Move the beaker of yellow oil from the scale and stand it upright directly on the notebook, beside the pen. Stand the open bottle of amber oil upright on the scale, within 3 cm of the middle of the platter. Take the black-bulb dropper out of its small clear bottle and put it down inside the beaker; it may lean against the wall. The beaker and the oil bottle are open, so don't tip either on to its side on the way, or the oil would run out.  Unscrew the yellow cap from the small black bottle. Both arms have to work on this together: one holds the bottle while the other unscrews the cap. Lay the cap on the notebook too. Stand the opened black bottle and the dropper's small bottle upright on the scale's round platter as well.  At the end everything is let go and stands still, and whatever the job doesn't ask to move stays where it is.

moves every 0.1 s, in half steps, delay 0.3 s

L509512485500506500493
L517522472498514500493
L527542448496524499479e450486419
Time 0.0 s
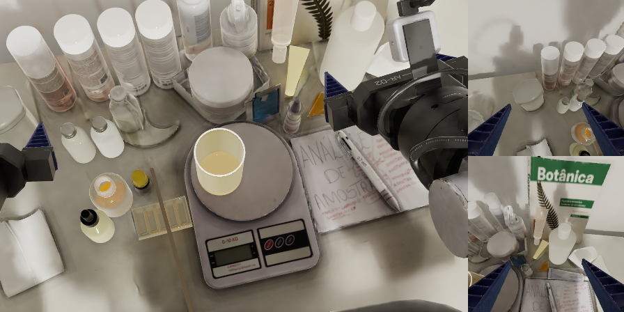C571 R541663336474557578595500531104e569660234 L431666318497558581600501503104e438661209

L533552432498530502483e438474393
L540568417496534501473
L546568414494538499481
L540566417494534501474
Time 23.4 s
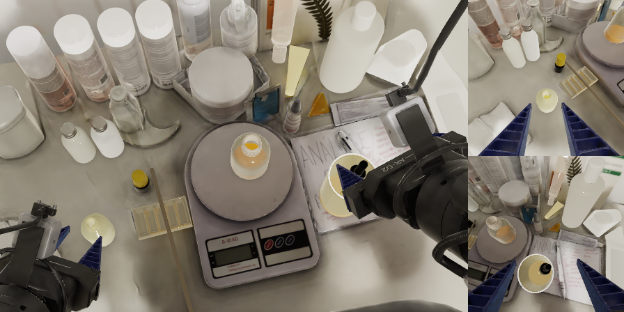C571 R543681314466571562588500548089e609641226 L451701293524564573595500469045e402638188

L505504505
hold
hold
hold
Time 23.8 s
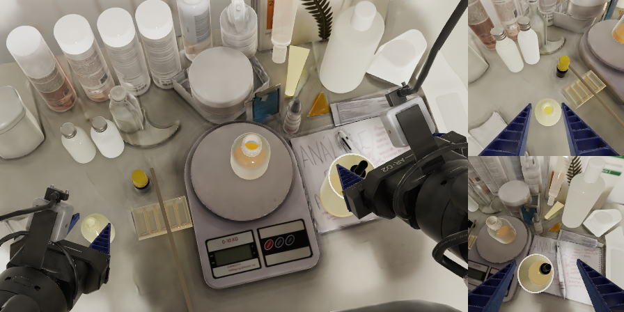C571 R543681314466571562588500548089e609641226 L452706298524564573595500469045e405642192

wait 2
L500500500500500500460
L500500500500500500460
L500500500500500500471
L500500500500500500485
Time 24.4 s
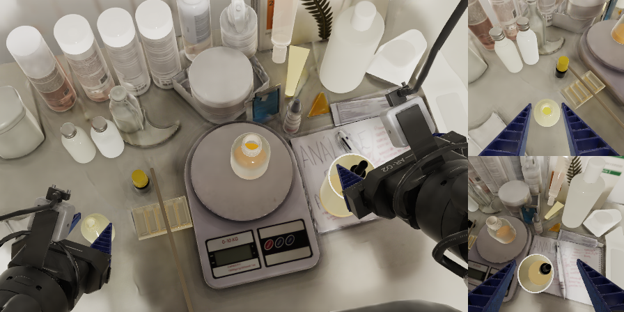C571 R543681314466571562588500548089e609641226 L453706298524564573595500469038e405643192

L500500500500500500485
L500500500500500500485
L500484500
L500468500
L500444502
L498432502
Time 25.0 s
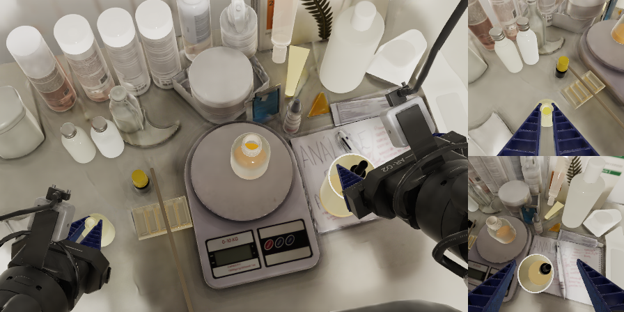C571 R543681314466571562588500548089e609641226 L453705298524565572595500469016e404642192

L499438504
L499450504
L499472504
L499488504
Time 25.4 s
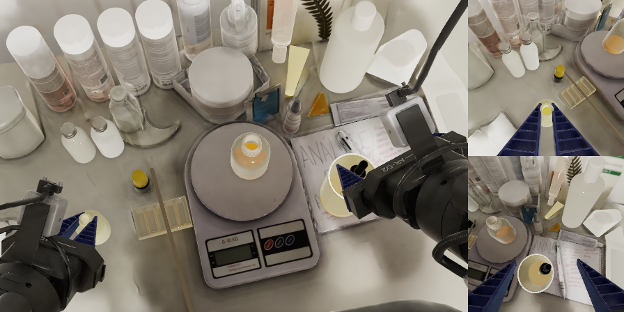C571 R543681314466571562588500548089e609641226 L453695297524565572595500469016e401639193

hold
hold
hold
hold
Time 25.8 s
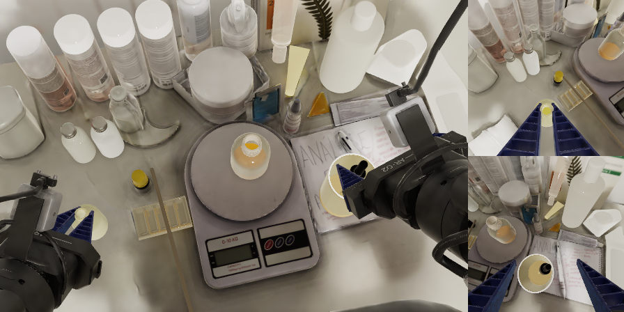C571 R543681314466571562588500548089e609641226 L453691298524564573595500469016e400638195

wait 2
L519500507500504500490
L540500515500508500490
L581502527500516500490
L608502536500520500490
L621500550500524498490
L620500560500526500490
L604500572500524500490
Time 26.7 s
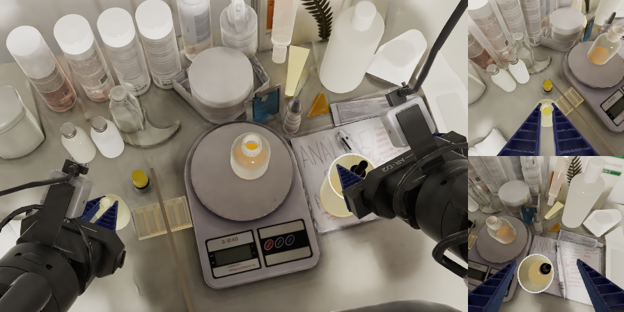C571 R543681314466571562588500548089e609641226 L464691302529565571592501461016e403643203

L593502576500522500490
L560514556500514500490e544506564
L537524532500508500490e533508532
L514532512
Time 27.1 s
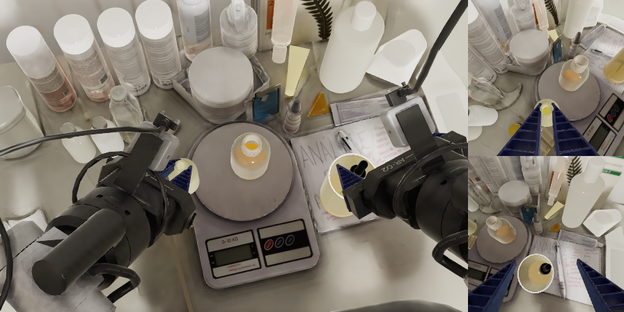C571 R543681314466571562588500548089e609641226 L487690315542564564584500446016e413648222

L508528503
L502520498
L503508496
L505502497
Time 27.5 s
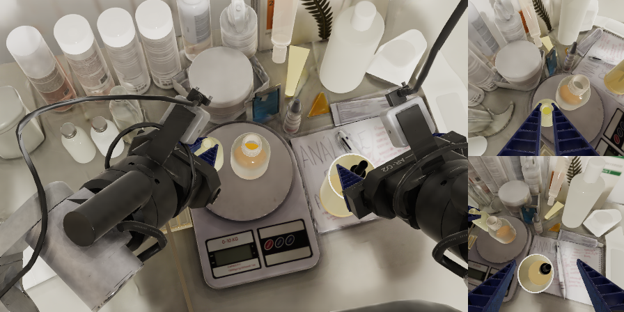C571 R543681314466571562588500548089e609641226 L493694322545564562581500442016e419649230

L505502497
L505502497
L505502497
L502502498
hold
L500502498500502500521
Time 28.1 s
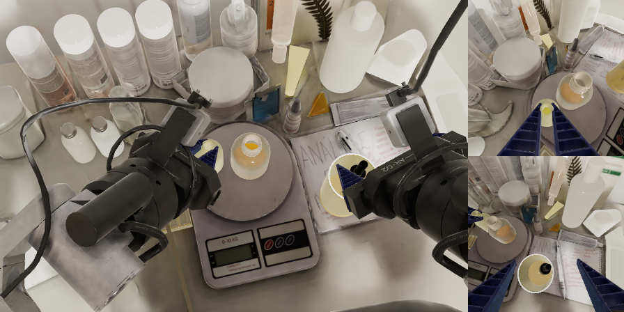C571 R543681314466571562588500548089e609641226 L494696321545564562581500442016e419650230

L500500498500500500521
L491484492500500500516
L486466484
L471458479502496500500
L462460472502492500500
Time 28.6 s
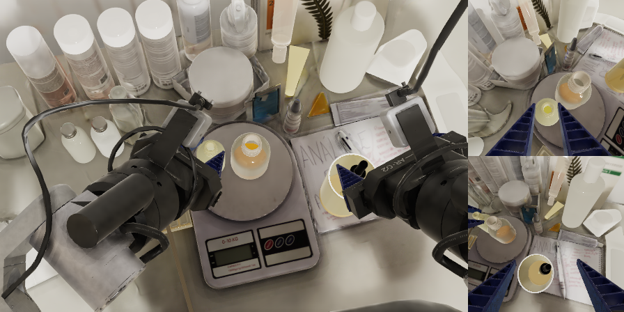C571 R543681314466571562588500548089e609641226 L494696321545564562581500441035e418649230

L439498466502484500500
L421532465502474498500
L406558456500468498505
L402560458502468498505
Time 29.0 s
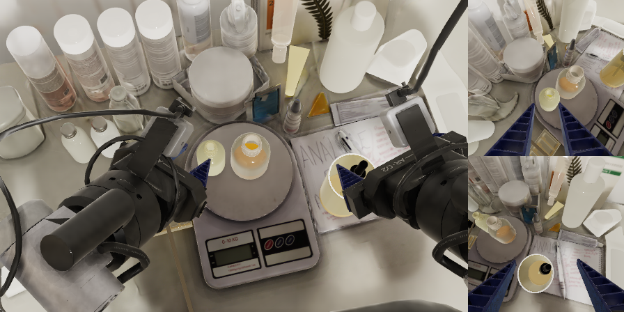C571 R543681314466571562588500548089e609641226 L487689316542564564583500445036e414648224

L423550465500476498500
L443536475500482498500e514504437
L469516489502490500500e512504465
L488506496
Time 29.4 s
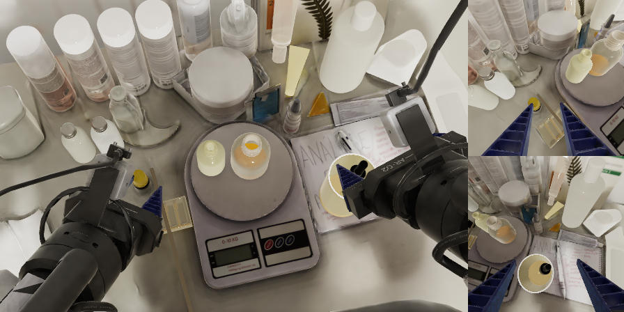C571 R543681314466571562588500548089e609641226 L470699308529562573593500463040e412650205

hold
hold
hold
L502506512
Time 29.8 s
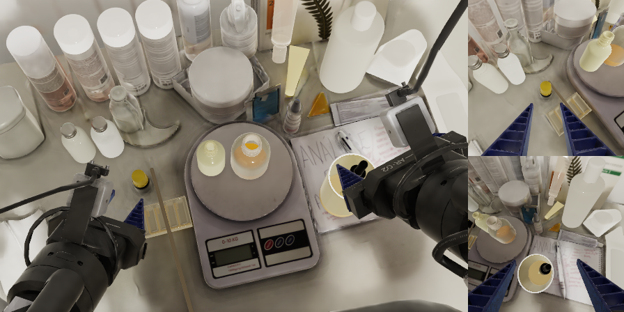C571 R543681314466571562588500548089e609641226 L464703305524562575595500469040e414651198

L506516523
L513530534
L515536543
L512532538
L511526530
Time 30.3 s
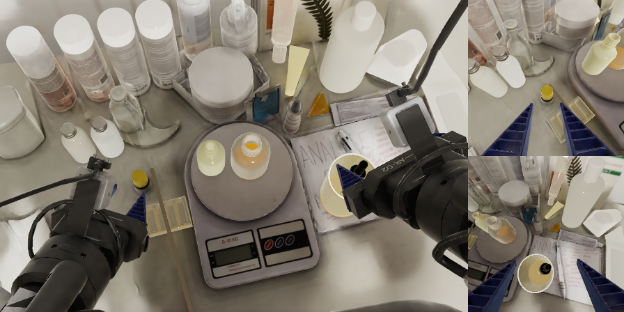C571 R543681314466571562588500548089e609641226 L465705309524561575595500469040e415652201

L506516513
L504504503
hold
hold
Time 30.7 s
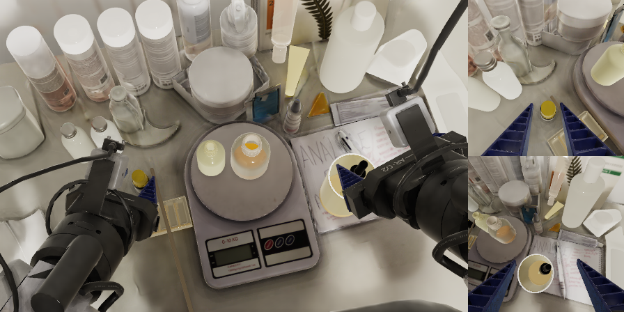C571 R543681314466571562588500548089e609641226 L467710316524561575595500469040e419654207

L502500500500500500467
L502500500500500500467
L502500500500500500481
L500500500500500500488
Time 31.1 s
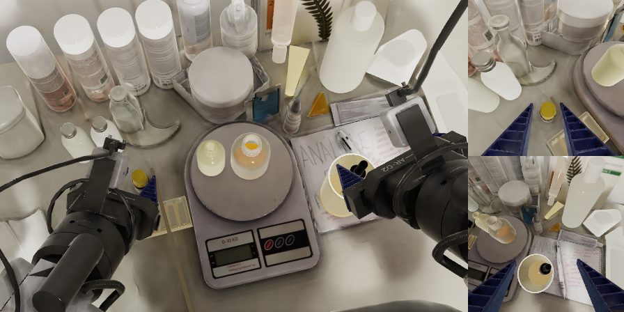C571 R543681314466571562588500548089e609641226 L467711316524561575595500469034e419654208

L500500500500500500488
L500500500500500500488
L500486500
L500470500
L500446502
L497432504
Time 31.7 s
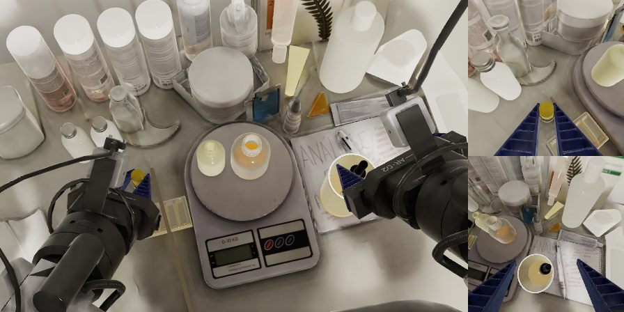C571 R543681314466571562588500548089e609641226 L467710316524562575595500469021e419654208

L497438506
L497450504
L495474503
L497490504
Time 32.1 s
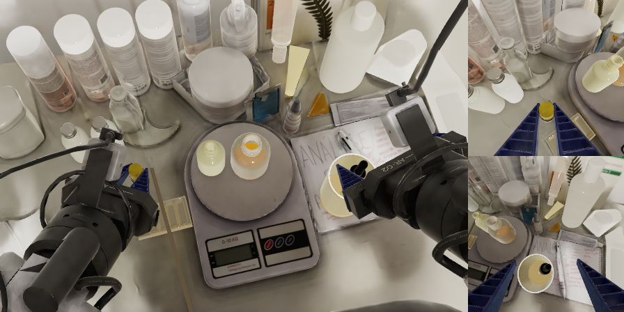C571 R543681314466571562588500548089e609641226 L468701316524562575595500469021e416653209

L496498501
L496498501
L496498501
L496498501
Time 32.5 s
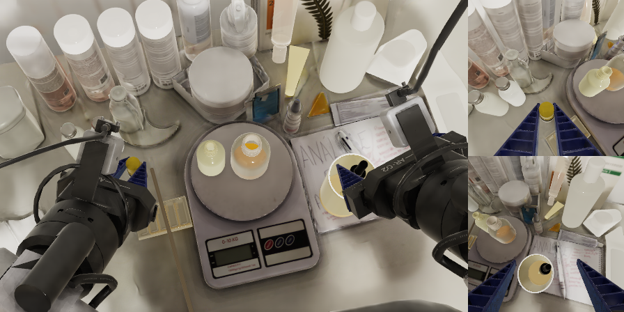C571 R543681314466571562588500548089e609641226 L468696316524561575595500469021e415652210

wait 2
L513500496500504500490
L530500493500508500490
L564500482500518500490
L587500476500524500490
L606500471498526500490
L613500468498528500490
L602500470500526498490
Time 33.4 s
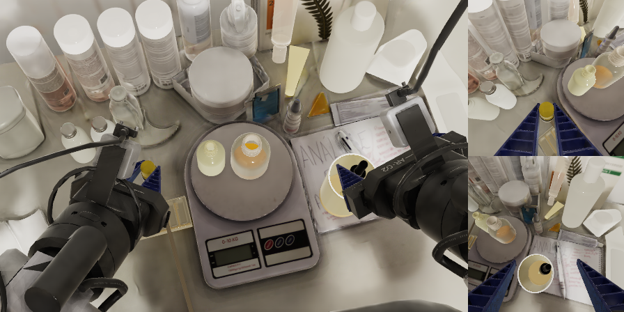C571 R543681314466571562588500548089e609641226 L475696314530561573592501461021e416653211

L585504475500522498490
L555516485500514500490
L530526493500508500490
L511528496
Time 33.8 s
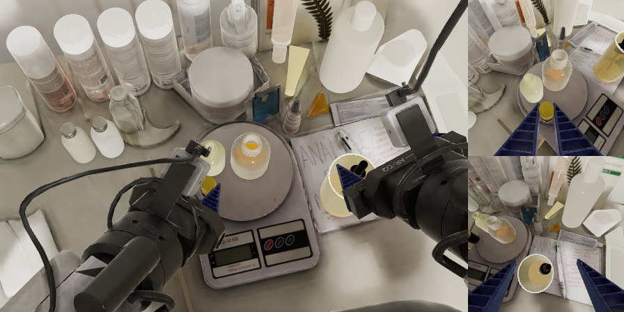C571 R543681314466571562588500548089e609641226 L496696308543562566584500445021e421654216

L505522497e512506490
L505512497e510506491
L502506498
hold
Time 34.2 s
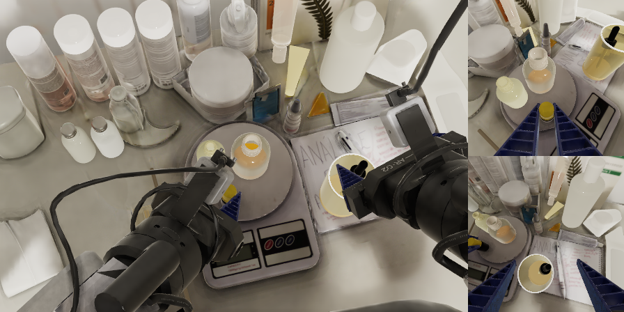C571 R543681314466571562588500548089e609641226 L501700307546562564581500441021e423655217

hold
hold
R484504497494514501496 L502500500500500500521
R470508495485528504500 L502500500500500500521
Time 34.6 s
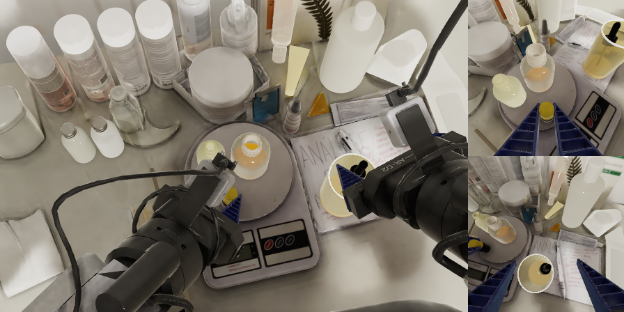C571 R543681314466571562588500548089e608641226 L501701306546562564581500441021e424656216

R443506489478540511489 L502506500510500491514
R437510490474552512491 L502512500521500485500
R431512489470554511488 L495530493532500477500
R435512487468554511492 L497536493544500469500
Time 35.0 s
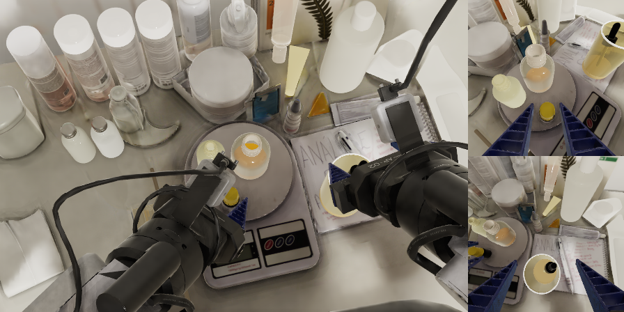C571 R540683313475575561594505533085e600647231 L502701307547560565581500441040e424656214

R437510490470556511488 L491540490535498473500
R439512488470556511491e534394686 L491534494526498478500
R451516490465564504488e518376685 L490522498512498490470
R449518490461574506492e472394649 L492512501502498500470
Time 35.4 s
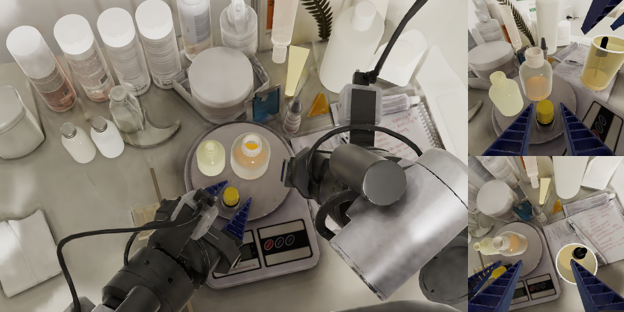C571 R527685311490586550598517490070e577655246 L503704307556531576580500440040e426657204

R448516494461580506488e442420608 L498500502502500500483
R442514495463576506491e426452567 L500498500500500500487
R440512494468562507487 L500500500500500500487
R441514490468558509491 L500498500500500500487
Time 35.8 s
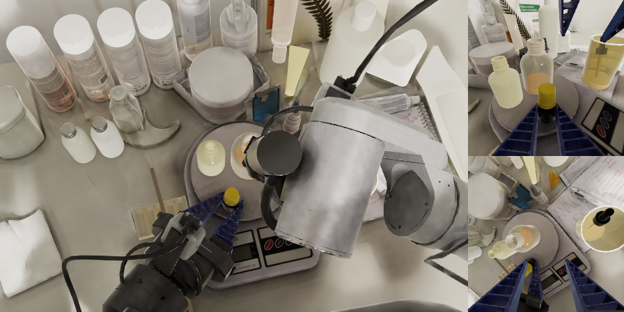C571 R516689307499595531584518449055e577641270 L502707306558521579581500441025e430659201

R451512492474546508490
R461508494481536507494e473482516
R479504494489518504500e493482515
R497502504
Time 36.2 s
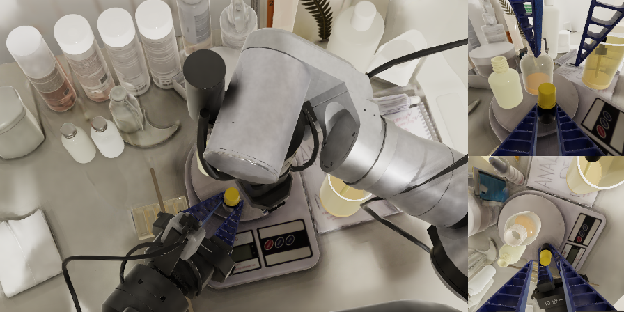C571 R504692305502600507551505414040e563636278 L502707306558521579581500441025e430659201

hold
hold
hold
hold
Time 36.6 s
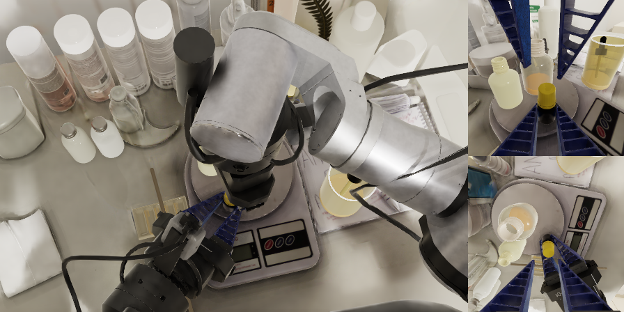C571 R500692305500600500540500409036e560635280 L502707306558521579581500441025e430659201

R500508500500510500500
R500516498500520500500
R501530494500534500500
R501538492500544500500e517504497
R501532492498536500500e520494503
R507524497500524498500
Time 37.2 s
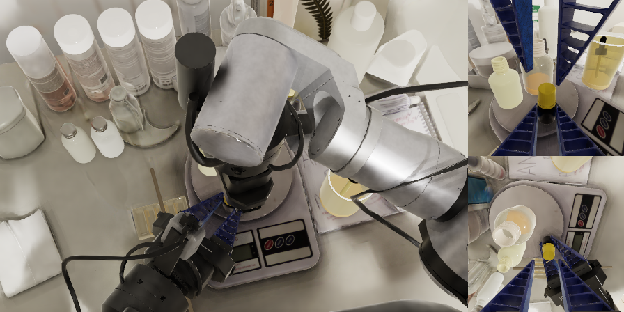C571 R500695305500600500530500405036e561636279 L502707306558521579581500441025e430659201

R502512498500512500500
R501506496
hold
hold
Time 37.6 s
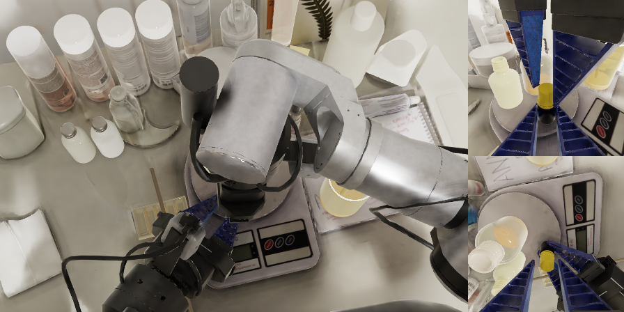C571 R501701304500600500507500400036e563637278 L502707306558521579581500441025e430659201

R500500500500500500473
R500500500500500500473
R500500500500500500485
R500500500500500500489
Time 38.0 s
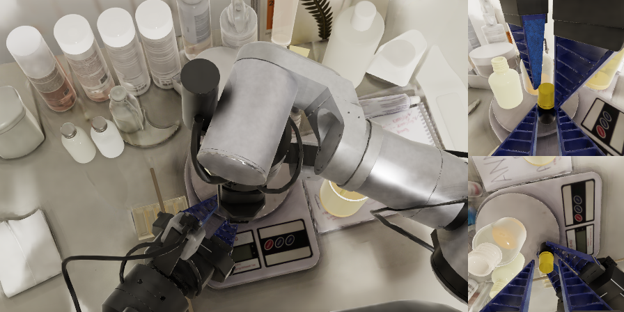C571 R501701304500600500507500400030e563637278 L502707306558521579581500441025e430659201

R500500500500500500489
R500500500500500500489
R500500500500472500490
R500500500500444500490
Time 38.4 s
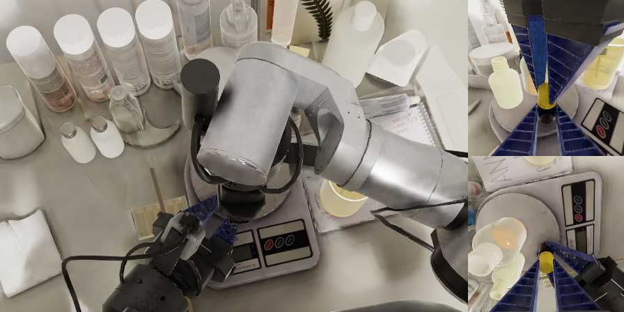C571 R501701304500600500507500400021e563637278 L502707306558521579581500441025e430659201

R500500500500420500490
R500500500500404500490e499460528
R500498500500402500490e495458530
R502498500500402498490
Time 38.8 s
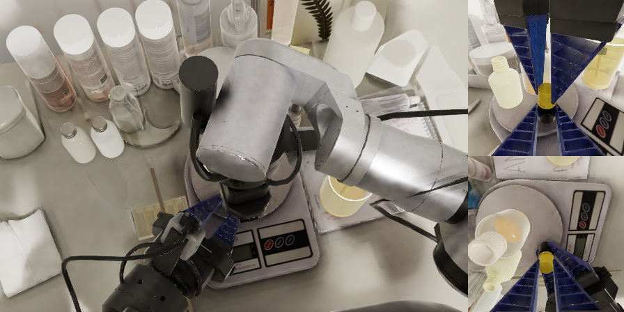C571 R501701304500600500536500407021e563634280 L502707306558521579581500441025e430659201

R502498498500402498490
R502496498500400498490
R502496498498408500490
R502494498498418500490
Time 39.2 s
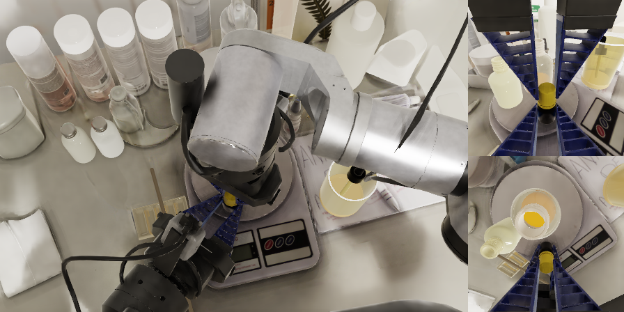C571 R500701304500600501590500457021e562627285 L502707306558521579581500441025e430659201

R502486498500440498490
R502478498500458498490
R502474498500480500490
R502474498
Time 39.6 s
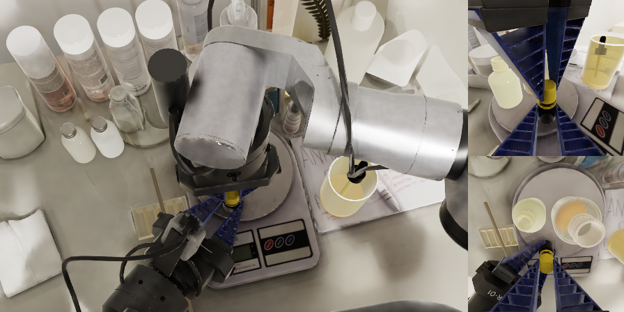C571 R500699304499600500598500521021e560623287 L502707306558521579581500441025e430659201

R502484500e501478508
R500492502e499482508
R503498505
hold
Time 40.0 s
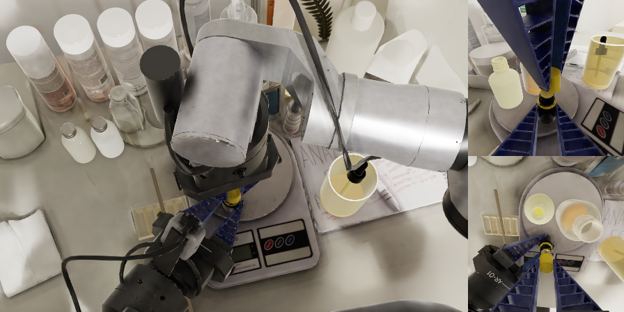C571 R500695303500600500594500534021e560620288 L502707306558521579581500441025e430659201

hold
R502482502 L500500500500500500521
R502466502 L500500500500500500521
R522466514500514500490 L492494489500500500514
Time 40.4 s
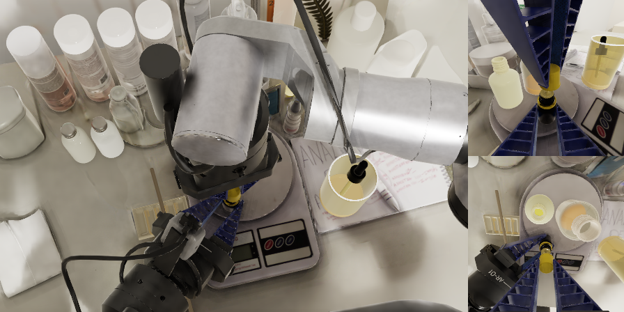C571 R500695303500600500594500534021e560618289 L502707306558521579581500441025e430659201

R544474526500530500490 L482486477
R577488539500548498490e567478501 L462476459498498502500
R592496545500560500490e580478495 L450466449495496503500
R607502552500564500490 L431452452489492508500
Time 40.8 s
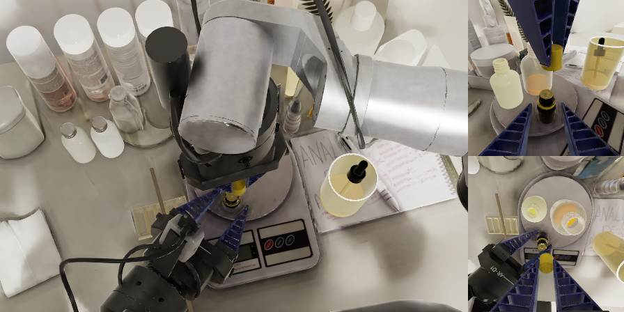C571 R504689305500600500596500527021e564616290 L501706305558520579581500441044e428658199

R610502548500566500490 L416442458482488511500
R615506539500560500490 L417436464482486509500
R620510532500552500490 L422442467484486510500
R624514520500544500490 L441456474489490508500
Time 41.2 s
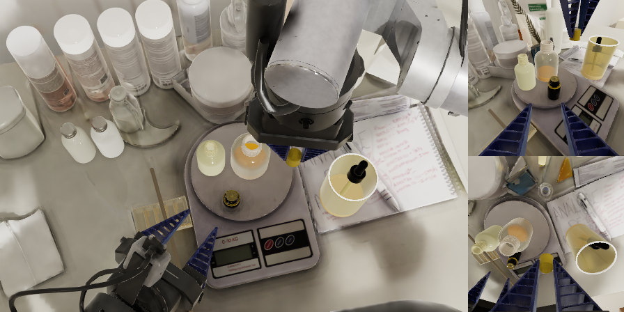C571 R523688315500600500599500483021e579612288 L488699296553529580583500445044e419651188

R623516514500540500490 L459468481491494507500
R610534510500536500490 L481484491495498503500
R596550510500532500490 L494494497
R561572502498524500490e514538474
